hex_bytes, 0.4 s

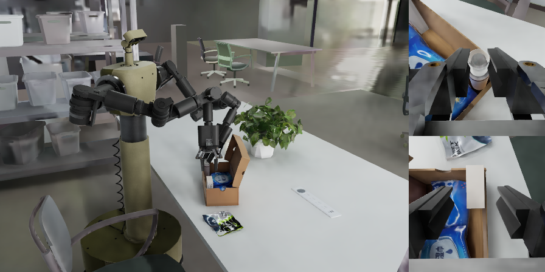R 23 730 1555, 3 92 -39, -100 0 -6, 47. L 15 773 1766, -47 71 -52, -74 0 67, 19. Camera 895, 0 34 94, 100 0 0

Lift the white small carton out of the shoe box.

7D88098057FF7FF7F7606A778175758017F67F2FFF
